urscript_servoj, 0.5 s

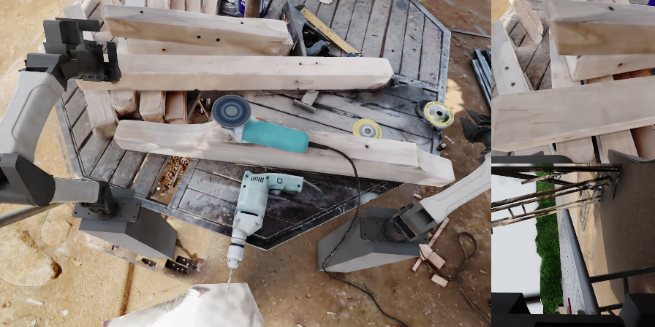R joints -54 139 72 47 -59 74, 420 -735 21, 98 11 -18, -18 0 -98, 36. L joints 0 73 71 -41 -1 0, 339 442 214, 74 2 -67, 1 -100 -1, 74. Camera -214 6 901, 41 2 -91, 7 -100 1
servoj([-0.9424, 2.4315, 1.2629, 0.8209, -1.0249, 1.2991]) # right
rq_move(131) # right
servoj([-0.0065, 1.2679, 1.2458, -0.7099, -0.0187, -0.0010]) # left
rq_move(0) # left

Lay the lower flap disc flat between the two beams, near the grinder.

servoj([-0.9350, 2.5957, 1.3397, 1.1858, -1.1220, 1.5081]) # right
rq_move(132) # right
